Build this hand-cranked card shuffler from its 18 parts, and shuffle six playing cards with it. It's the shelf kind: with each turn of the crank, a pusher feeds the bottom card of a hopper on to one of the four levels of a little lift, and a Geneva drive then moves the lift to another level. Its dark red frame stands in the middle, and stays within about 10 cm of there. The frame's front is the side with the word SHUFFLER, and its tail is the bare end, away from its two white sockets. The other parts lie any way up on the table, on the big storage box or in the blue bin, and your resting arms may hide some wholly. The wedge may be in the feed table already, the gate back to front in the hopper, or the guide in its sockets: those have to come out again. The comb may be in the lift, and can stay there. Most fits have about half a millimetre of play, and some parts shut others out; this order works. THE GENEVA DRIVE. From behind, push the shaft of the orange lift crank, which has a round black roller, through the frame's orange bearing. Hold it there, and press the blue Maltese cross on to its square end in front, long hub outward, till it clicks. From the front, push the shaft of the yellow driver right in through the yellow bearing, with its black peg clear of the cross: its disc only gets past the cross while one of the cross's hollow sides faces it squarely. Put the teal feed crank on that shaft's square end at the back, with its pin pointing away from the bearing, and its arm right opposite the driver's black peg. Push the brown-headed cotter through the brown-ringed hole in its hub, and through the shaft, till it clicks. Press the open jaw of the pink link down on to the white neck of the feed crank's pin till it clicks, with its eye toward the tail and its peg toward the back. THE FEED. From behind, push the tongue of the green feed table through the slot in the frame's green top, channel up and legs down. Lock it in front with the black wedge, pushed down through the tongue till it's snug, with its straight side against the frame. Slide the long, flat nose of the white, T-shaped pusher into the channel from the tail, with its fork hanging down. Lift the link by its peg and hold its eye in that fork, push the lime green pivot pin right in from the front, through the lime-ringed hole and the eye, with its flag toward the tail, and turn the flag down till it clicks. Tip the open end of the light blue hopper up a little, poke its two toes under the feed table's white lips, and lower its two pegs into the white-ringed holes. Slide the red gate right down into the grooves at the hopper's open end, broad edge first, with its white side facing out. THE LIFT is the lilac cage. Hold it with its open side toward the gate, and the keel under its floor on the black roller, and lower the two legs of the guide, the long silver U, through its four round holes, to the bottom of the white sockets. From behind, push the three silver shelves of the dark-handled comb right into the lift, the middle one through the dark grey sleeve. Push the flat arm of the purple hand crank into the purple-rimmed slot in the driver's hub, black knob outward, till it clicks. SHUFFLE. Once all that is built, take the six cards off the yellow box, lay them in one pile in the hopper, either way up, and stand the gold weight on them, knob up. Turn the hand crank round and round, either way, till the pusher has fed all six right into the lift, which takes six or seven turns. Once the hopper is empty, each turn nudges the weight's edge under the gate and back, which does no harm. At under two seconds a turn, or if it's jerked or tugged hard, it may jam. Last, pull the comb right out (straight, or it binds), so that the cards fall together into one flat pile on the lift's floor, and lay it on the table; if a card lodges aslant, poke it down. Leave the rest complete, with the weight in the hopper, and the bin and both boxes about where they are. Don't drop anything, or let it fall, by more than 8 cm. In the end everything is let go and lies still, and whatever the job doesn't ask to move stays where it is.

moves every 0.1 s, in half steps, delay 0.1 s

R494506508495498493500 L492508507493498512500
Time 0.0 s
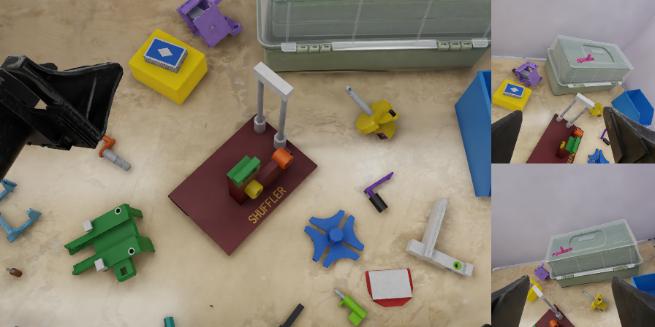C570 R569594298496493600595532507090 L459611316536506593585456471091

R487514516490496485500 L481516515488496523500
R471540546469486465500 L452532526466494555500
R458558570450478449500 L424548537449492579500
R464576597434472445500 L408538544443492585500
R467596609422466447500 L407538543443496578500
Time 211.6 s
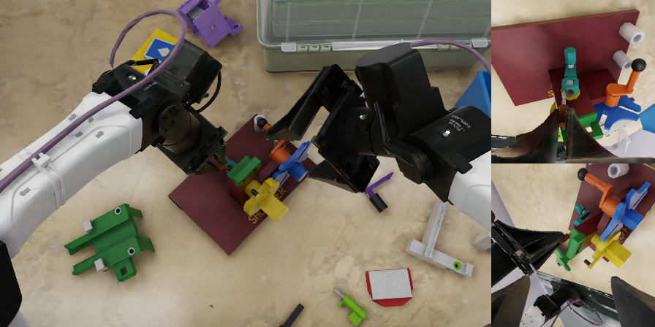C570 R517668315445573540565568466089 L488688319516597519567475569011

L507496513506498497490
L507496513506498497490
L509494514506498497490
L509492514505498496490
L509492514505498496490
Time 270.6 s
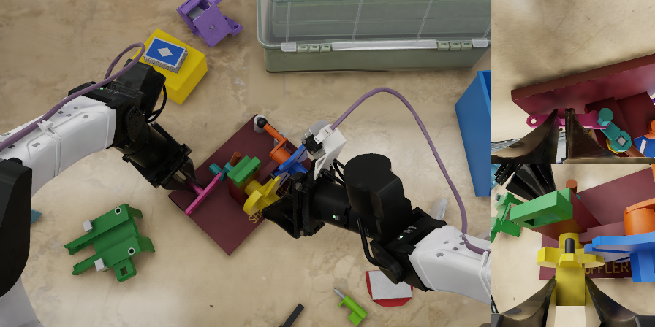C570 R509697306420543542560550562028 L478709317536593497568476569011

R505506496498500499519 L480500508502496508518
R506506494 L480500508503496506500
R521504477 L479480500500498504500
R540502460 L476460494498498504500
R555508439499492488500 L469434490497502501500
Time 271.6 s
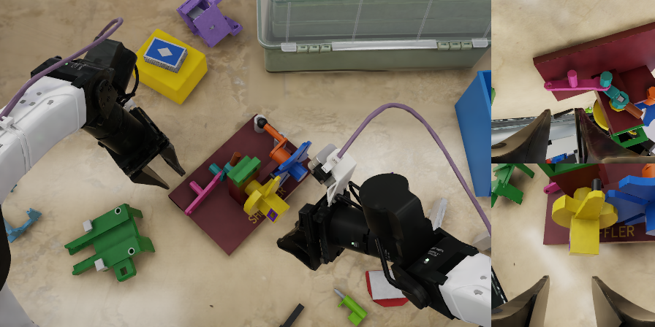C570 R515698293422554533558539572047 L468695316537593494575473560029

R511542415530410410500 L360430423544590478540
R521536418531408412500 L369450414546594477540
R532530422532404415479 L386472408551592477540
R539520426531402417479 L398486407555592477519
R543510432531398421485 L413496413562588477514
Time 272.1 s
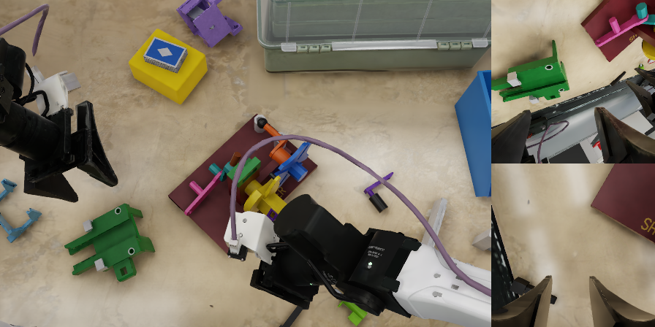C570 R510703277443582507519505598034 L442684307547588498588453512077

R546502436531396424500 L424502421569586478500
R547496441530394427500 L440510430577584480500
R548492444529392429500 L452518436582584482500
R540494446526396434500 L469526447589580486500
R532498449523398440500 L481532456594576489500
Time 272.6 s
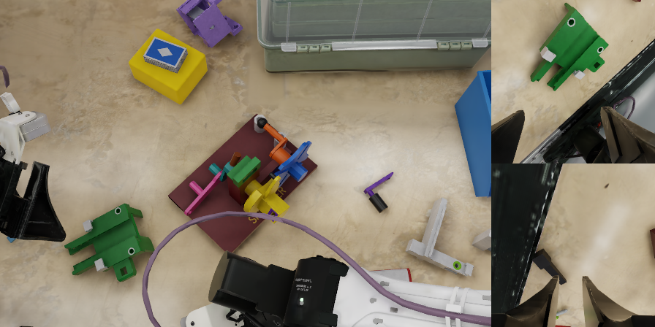C570 R508702265474597497459491591026 L427686294558581508574451454086

R536510462517422450500 L497548471596566494500
R539518478512444461500 L508558489599558501500
R541512495509466471500 L532570504587550503500
R536502501507478479500 L545574513576542506500
R533496502505484482500 L542556518554530504500
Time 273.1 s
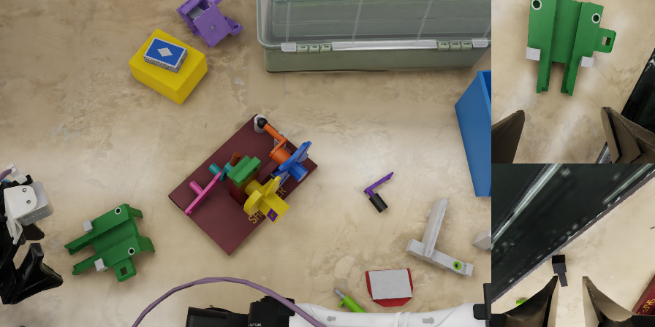C570 R507706258492600499428495570026 L429698286567571522548480415086

R532494499502486483500 L536536517538520502500
R533494497502488483500 L518512521525508500500
R533494497502488483500 L509502516517502498500
R530494498501490485500 L507498508511500497500
R524494497502492488500 L508498502508498498500
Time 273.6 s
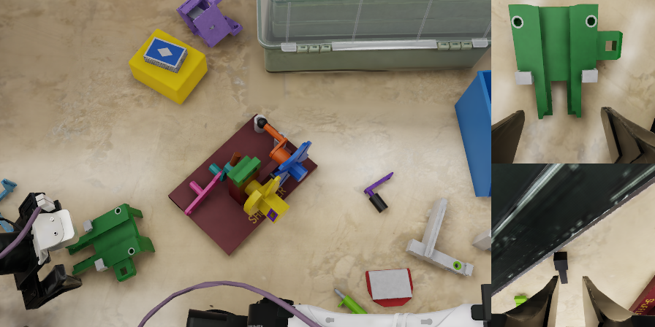C570 R509706258496600500425497566026 L433704288568568526538497408086

R516496500500496491500 L508498498506498497500
R509496500 L508500498
L508500498
L505500498
hold
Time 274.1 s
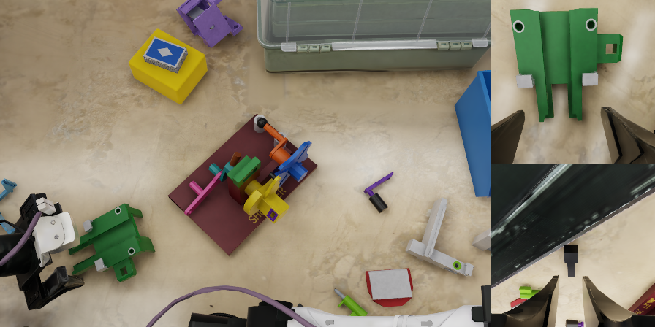C570 R512705258501600500423501564026 L434704288569567528538499408086

hold
hold
hold
hold
L502508505
L506514514
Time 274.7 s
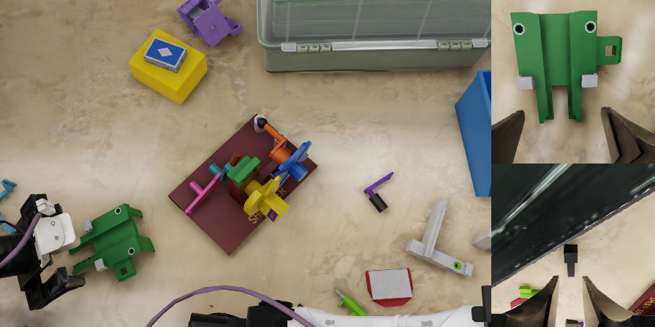C570 R512705258501600500423501564026 L434704288569566529538500408086

L504512514
L510516512
L509516509
L514518508
L513518509
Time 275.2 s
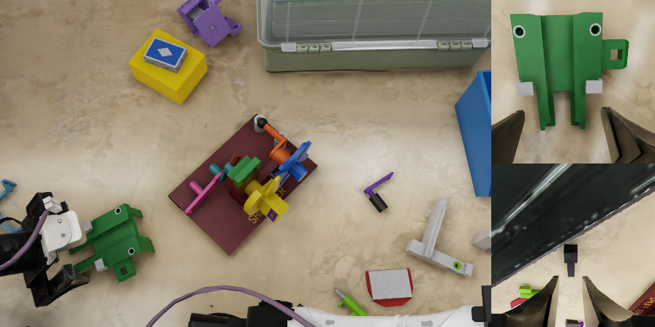C570 R512705258501600500423501564026 L436706289569567528538500408086

L510516510
L511514508
L511512506500500500500
L509508505
L504504505
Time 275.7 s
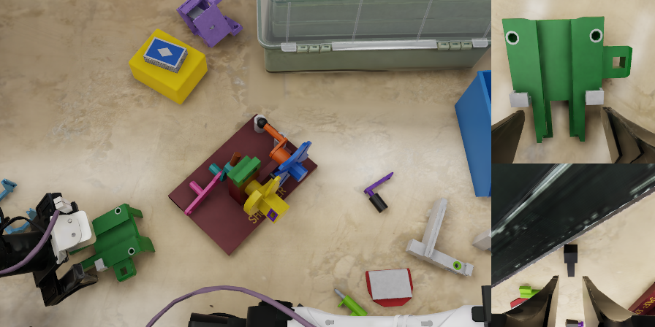C570 R512705258501600500423501564026 L438708290569567528538499408086

L501502507
L502500505
L503500504
L501500503
L501502503
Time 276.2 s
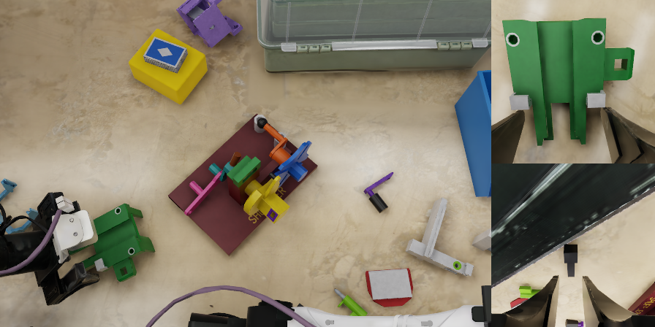C570 R512705258501600500423501564026 L439709290569567528538499408086

hold
hold
hold
hold
hold
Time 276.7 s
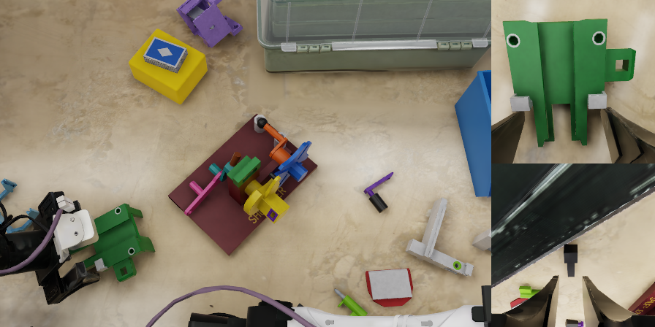C570 R512705258501600500423501564026 L439709290569567528538499408086

hold
L500498500500500500460
L500498500500500500460
L500498500500500500460
L500498500500500500460
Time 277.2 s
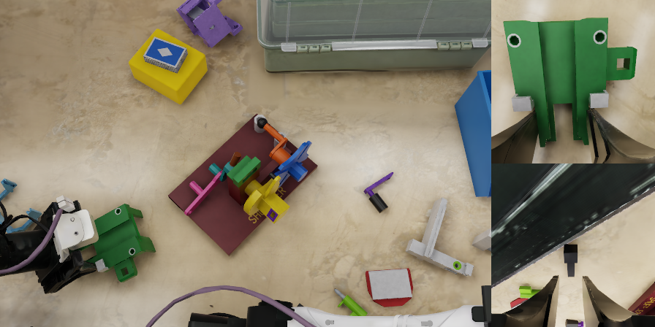C570 R512705258501600500423501564026 L439709290569567528538499408052

L500498500500500500460
L500498500500500500460
L498476499
L499454497
L498456499
L497466501
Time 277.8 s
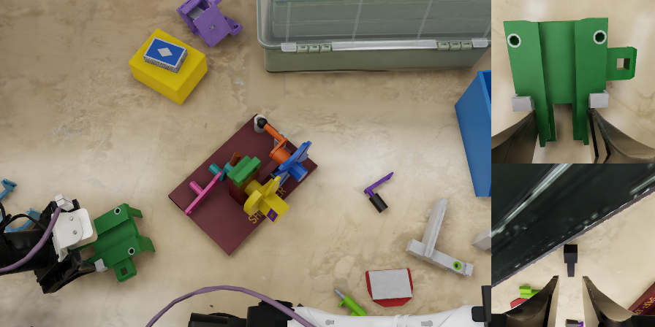C570 R512705258501600500423500564026 L439706291569567528538500408052

L500486496
L501494494
L498492499
L497492501
L498492504
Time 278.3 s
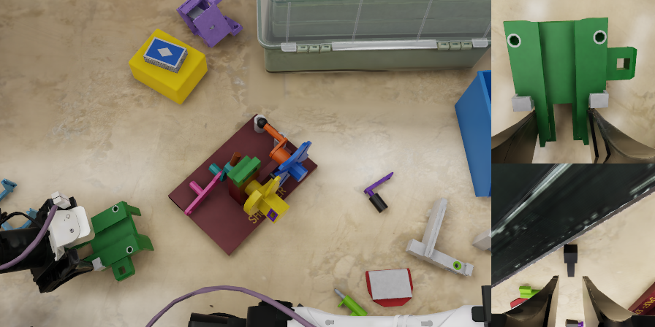C570 R512705258501600500423500564026 L439704290569567528538499408052

L497494505
L497496505
L498498504
hold
hold
hold
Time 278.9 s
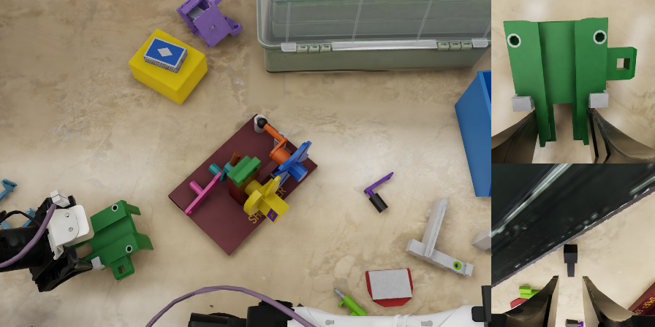C570 R512705258501600500423500564026 L439703290569567528538499408052

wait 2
R497512496499502502500
R496522495498504504500
R497526496
R505530496
R512532495
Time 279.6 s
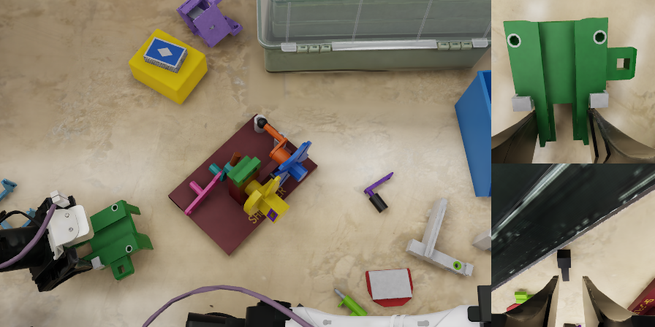C570 R509706258497600501424498564026 L439703290569567528538499408052

R517536493498502495500
R520538492498502492500
R522538493498502492500
R522530493498502495500
R522526493498500492500
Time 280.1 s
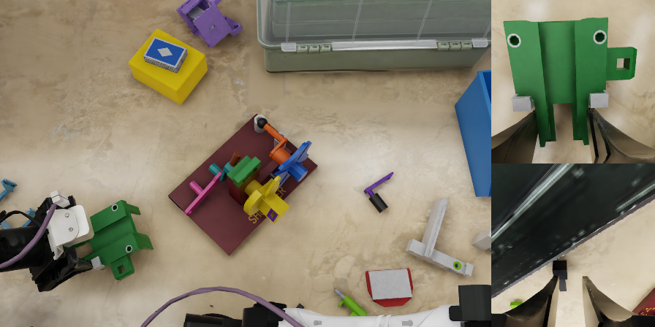C570 R508710258497600501424497565026 L439703290569567528538499408052

R522522493498500492500
R522518493498498492500
R522518493498498492500
R522518493498500492500
R522518493498498492500
R522518493498498492500
R522518493498500492500
R520518492498498492500
R520518492498500492500
R509506496499500497500
R498494499500500500500
R501492498
R504488497
R512488495498500495500
R517490493497498494500
R517490493497498494500
R517492493497498494507
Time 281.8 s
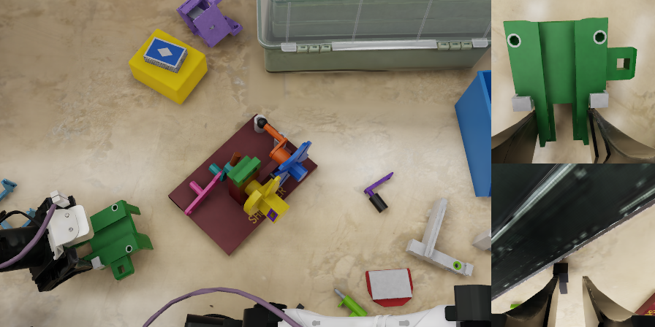C570 R509710258497600501424498565026 L439703290569567528538499408052

R514492494497498494507
R513498493497498494506
R510504494
R507506495
R507508495
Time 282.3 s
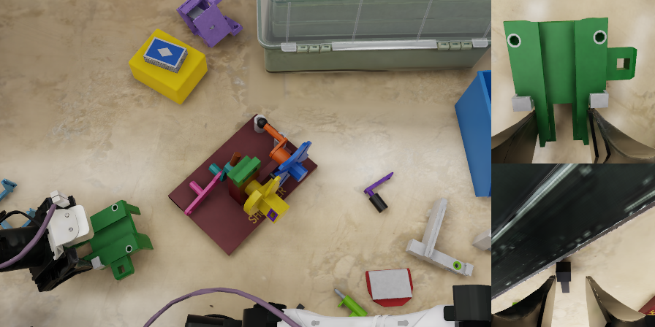C570 R509711258499600500424499565033 L439703290569567528538499408052

R505510496
R505510496
R506512497
R507508495
R509506496
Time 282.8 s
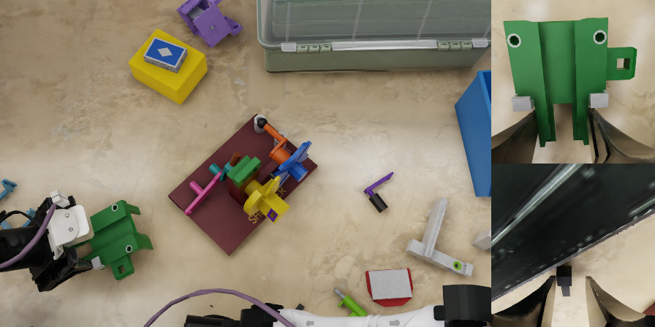C570 R510712258500600500424500565033 L439703290569567528538499408052

R509504496
R509504496
R509504496
R508502498
R504500497
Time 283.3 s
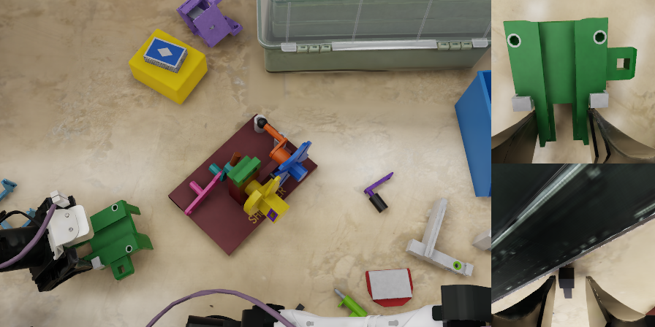C570 R510713258501600500424501565033 L439703290569567528538499408052

hold
hold
hold
hold
R500498500500500500466
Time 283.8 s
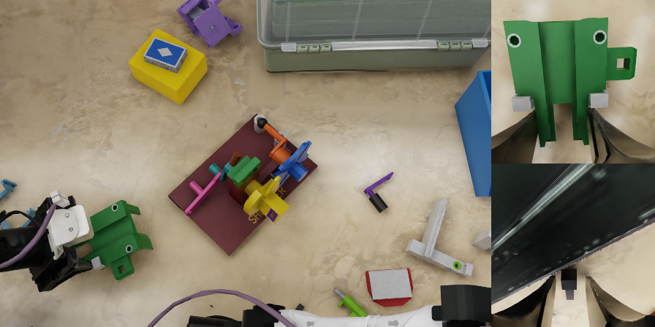C570 R511713257501600499424502565033 L439703290569567528538499408052

R499498502500500500466
R499498502500500500479
R497498501502500501485
R498498499502500501485
R497498501502500501485
R499476502
R497454501
R497456501
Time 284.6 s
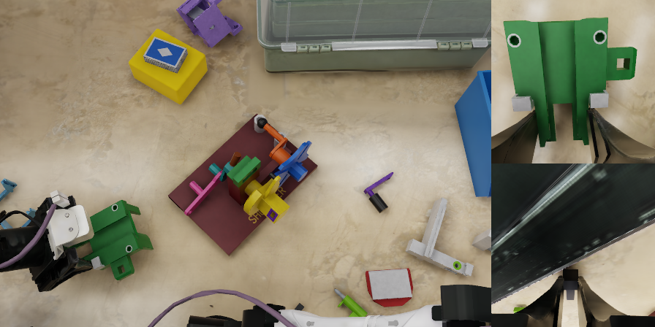C570 R511713257502600499424502564015 L439703290569567528538499408052

R493458501
R490470502
R493478501
R490480502
R488480501
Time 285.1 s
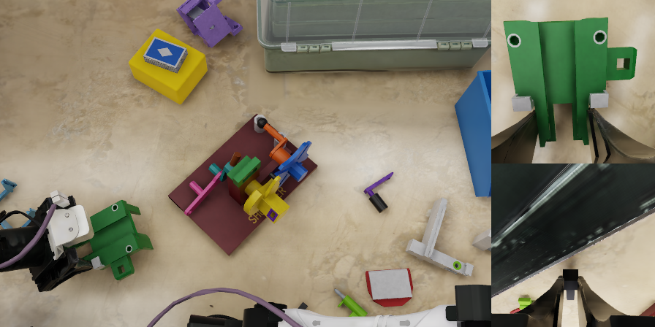C570 R512710257503600499424503564015 L439703290569567528538499408052

R488482501
R493486501
R497492501
hold
hold
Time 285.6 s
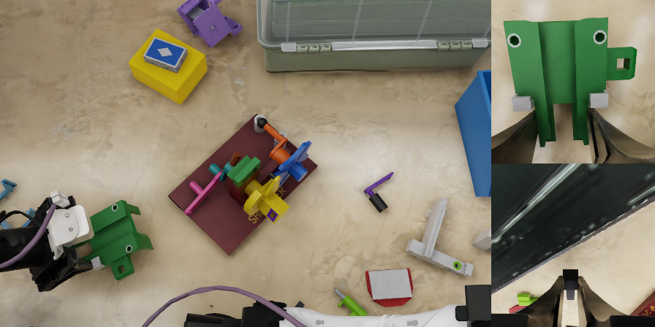C570 R510708257501600499424501564015 L439703290569567528538499408052

hold
hold
R488498510502512513490 L501490498496500500490
R478494520504522522490 L502480496
R457478543508544549490 L492448514488496505490
R445468561511562569490 L484418534482492513490
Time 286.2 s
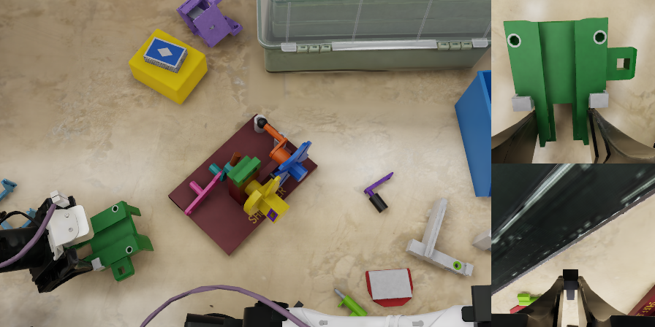C570 R509706258496600500426497567015 L439703290569567527538498408052

R448458581510578583490 L482396576472480528490
R448448590509584589490 L486400599457468538490
R451438592505584593490 L512424618457456543490
R456428595503582597490 L530442631466446543490
R468416594501578600490 L561458628482442538490
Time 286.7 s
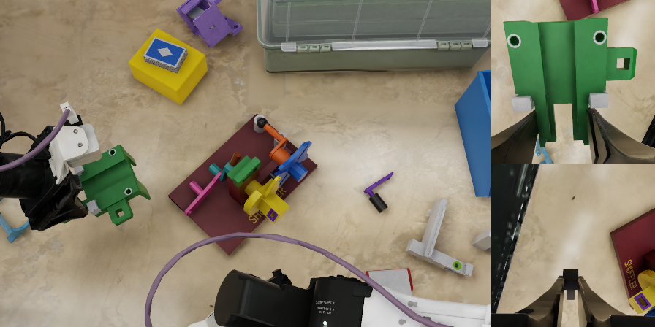C570 R503695271454587517470467589015 L442684308558579520544491411052

R474406595501576605490 L582462635496440532490
R485394592501572609490 L603468616510444524490
R494386592500570611490 L618472601519448515490
R508376588501564616490 L608488557522458510490
R520368586502558619490 L597496527522466505490
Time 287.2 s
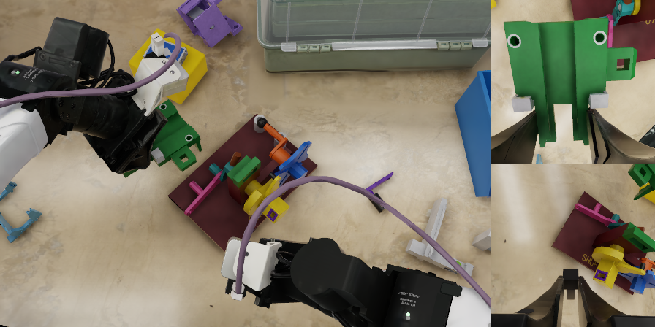C570 R504679285427552544531467589016 L464681323541588522561491421052

R537384579507550615490 L564500516521472502490
R548398571510544609490 L540506510520478501490
R539444555510532580490 L523502512520480501490
R525482538506522553490 L518494517521484500490
R509486525506512535490 L517486518522488501490
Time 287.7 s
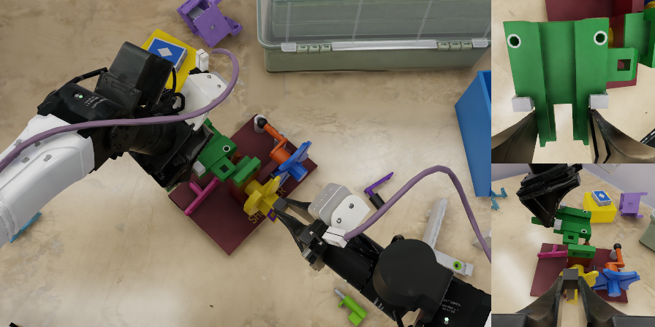C570 R512668297426510567566493574016 L475685319537589525567493426052

R505488516506508523490 L514486516520492501490
R507486513506506519490 L509488516519492503490
R508486511506506514490 L508488515517494502490
R509496509503504511490 L506488514515494501490
R509502509502504508490 L506488514515496501490
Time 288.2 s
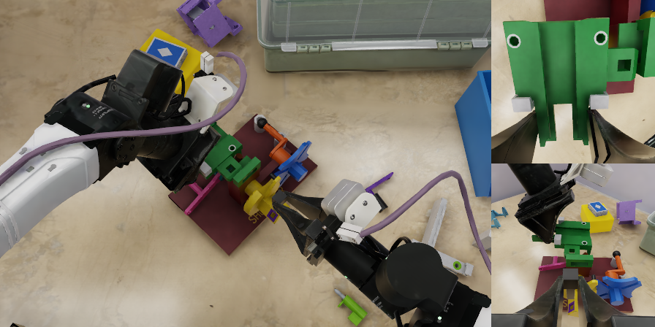C570 R512666298427503569569498573016 L477685319537589528569495428052

R507502508502504505490 L506488514515496501490
R503494504503502506490 L505488516515496501490
R501486503503500506490 L503488515515496501490
R501486503503500506490 L501488514512496502490
R499492502 L499490515511496501490
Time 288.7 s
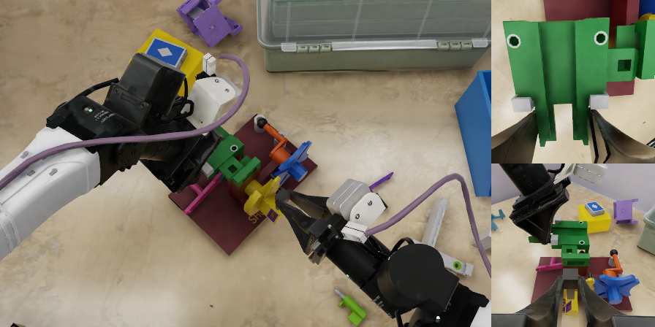C570 R513667299429501570570500571016 L478685319536588530569497428052

L499490515509496500490
L500492513507496499490
R499504497 L499492511
R499506497 L499492506
R499506497 L501494503
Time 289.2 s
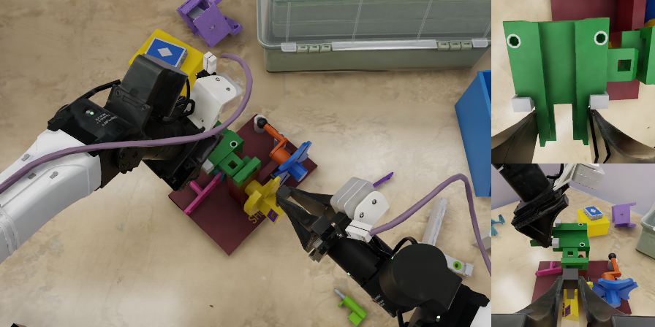C570 R513665300429499570570500571016 L478685320535587534570500429052

R499504497 L501494503
R499504497 L501496503
R500504500
R500504500
R500504500
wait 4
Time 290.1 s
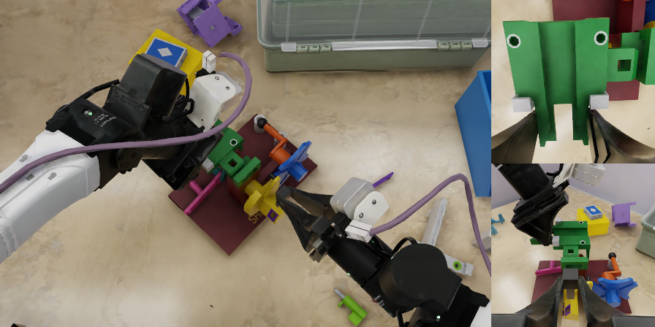C570 R513666300429499570570500571016 L478684320535587535570500429052

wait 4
L502500501
L500500500499498502490
L504502502
L505502503496498503490
L504502505495496504490
L505508503494498506490
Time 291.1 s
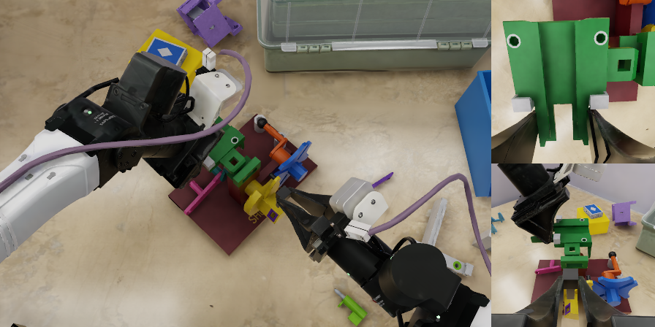C570 R513666300429500570570500571016 L479683321536586536570500429052

L503518495494498508490
L499524488491498509490
L499524486491498509490
L495524488494498508490
L494522490494498508490
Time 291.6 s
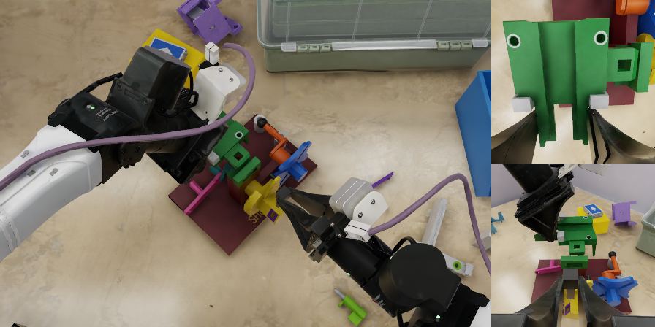C570 R513666300429500570570500571016 L480682322537586536571499429052

L494522490494500508490
L494522490494500508490
L494522490494500508490
L496518491494500506490
L495512493
L496506495
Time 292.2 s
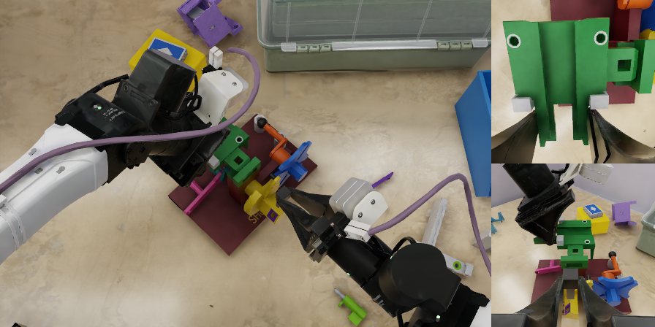C570 R513666300429500570570500571016 L480684321534587534571500429052

L496504498
L497504496
L497504496
L498504499
hold
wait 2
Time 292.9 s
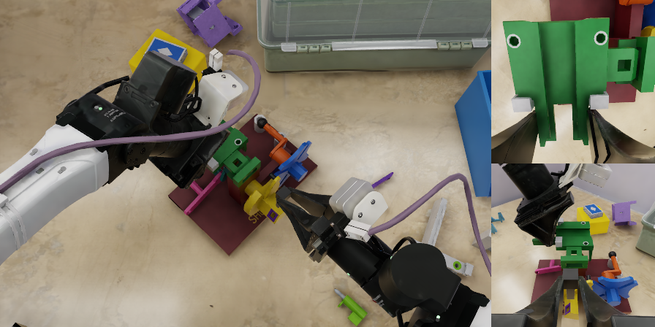C570 R513666300429500570570500571016 L480685320534588534571500430052

L500500500
L501500498
L504500497
L504500497
L506500497
L507500495
L508500493
L511500492
L512500490
L513500489
L515500485
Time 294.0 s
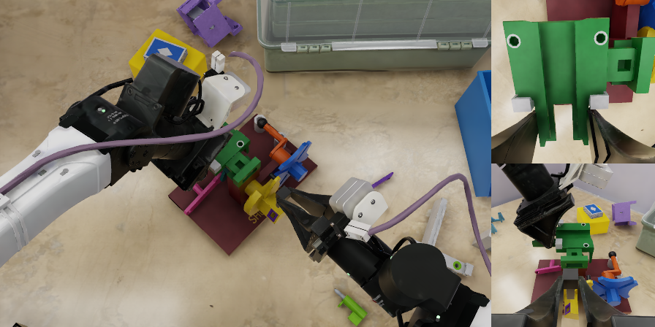C570 R513666300429500570570500571016 L481685320534588533571499430052

L516500483
L500500500
L500500500500500500490
hold
hold
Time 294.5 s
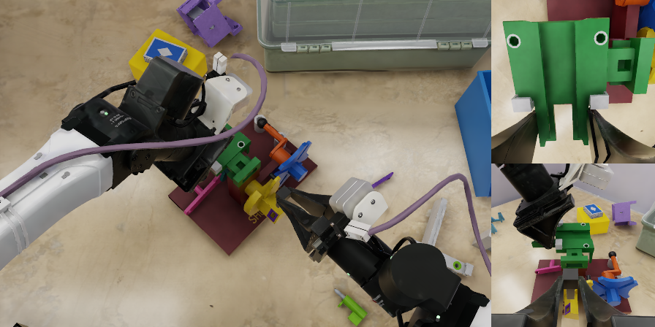C570 R513666300429500570570500571016 L481685319532588535572501431052

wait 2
L503500495498504499490
L506500492498506499490
L510500490499506497490
L512500486497506496490
L517500482497506496490
L521500477497506496490
L521500477497506496490
L526500473497506496490
L530502469497506496490
L529502470497508496490
L529502470496508495490
L532504470496508495490
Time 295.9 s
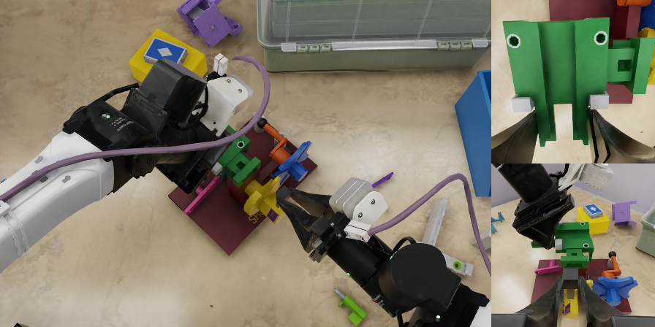C570 R513666300429500570570500571016 L481684319530588536573503432052

L532504470496508495490
L533504472496508495490
L533504472494510494490
L532504474495510493490
L532506474495510493490
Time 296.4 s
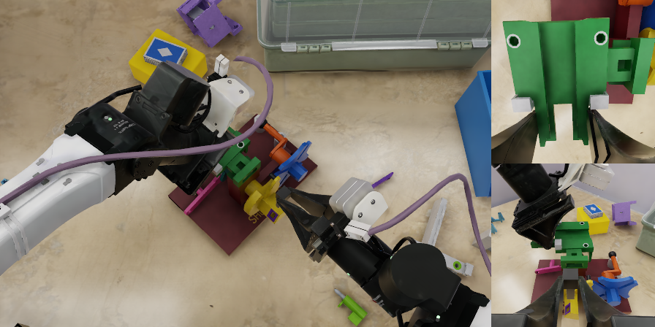C570 R513666300429500570570500571016 L481684318529588538574504433052

L532504474495510493490
L532506474495510493490
L532506474495510493490
L532506474495512493490
L532506474495512493490
L520504484496508495490
L512502490497506496490
L505500496498504499490
L500500500500502500490
L497500501
L496500503
L494498506
L494498506498506499490
L494498508499506497490
L493498510499506497490
L493498510499506497490
L494498508499506497490
L494500508499506497490
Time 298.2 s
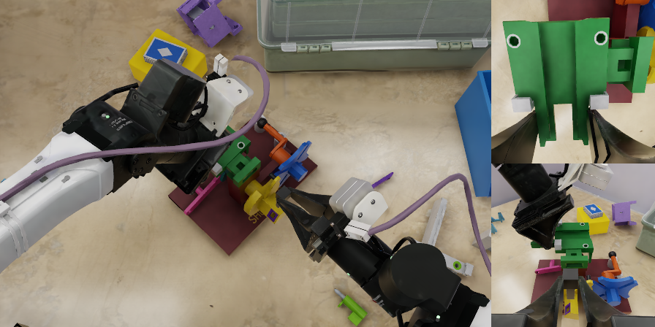C570 R513666300429500570570500571016 L481684319531588535573502431052

L496500507
L498500504
L498500504500504500490
hold
hold
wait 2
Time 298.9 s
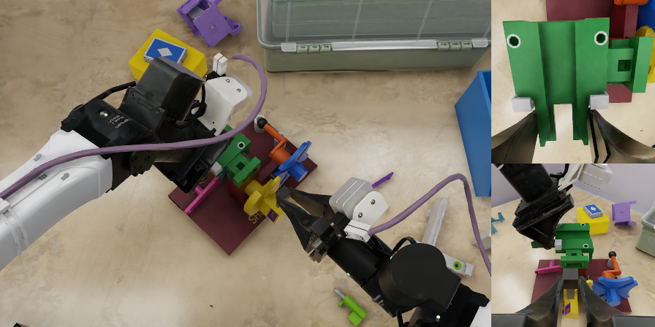C570 R513666300429500570570500571016 L481685319533588534572501430052

hold
hold
hold
hold
hold
